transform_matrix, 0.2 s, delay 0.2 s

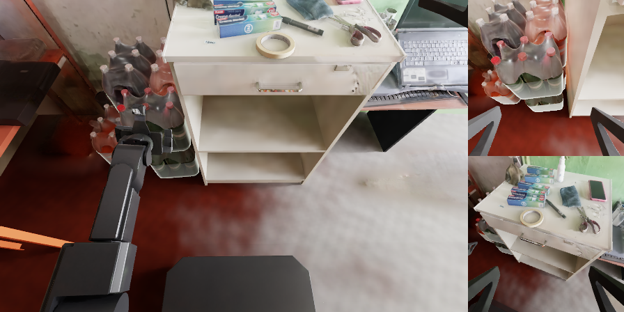R 513 -254 229, 80 30 -52, 35 -94 0, 99. L 609 272 -172, 84 9 -54, 1 -99 -15, 99. Base. Camera 218 25 341, 51 -1 -86, -1 -100 1
right matrix: 0.488 0.348 0.800 0.513 0.184 -0.937 0.296 -0.254 0.853 0.003 -0.521 0.229; gripper: 0.099
left matrix: 0.542 0.010 0.840 0.609 -0.118 -0.989 0.087 0.272 0.832 -0.146 -0.535 -0.172; gripper: 0.099
base: 0.000 0.000 0.000

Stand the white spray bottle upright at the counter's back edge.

right matrix: 0.488 0.349 0.800 0.513 0.184 -0.937 0.296 -0.254 0.853 0.003 -0.521 0.229
left matrix: 0.543 0.010 0.840 0.609 -0.118 -0.989 0.087 0.272 0.831 -0.146 -0.536 -0.172
base: 0.017 0.011 -0.003
